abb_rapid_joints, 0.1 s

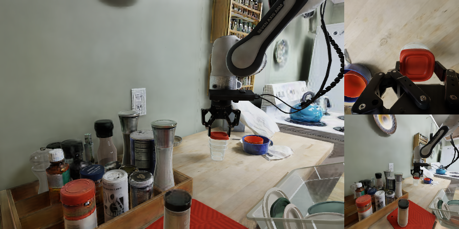R joints 13 6 4 -137 0 144 60, 479 149 95, 0 0 -100, 69 73 0, 68. Camera 61 764 325, 73 -65 -21, -67 -74 1
MoveAbsJ [13.1,6.5,4.2,-137.0,-0.2,144.0,59.8], vmax, fine, tool0;
g_MoveTo 68.2;

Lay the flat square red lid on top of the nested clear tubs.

MoveAbsJ [13.1,8.4,4.0,-136.2,-0.8,144.9,59.9], vmax, fine, tool0;
g_MoveTo 28.3;
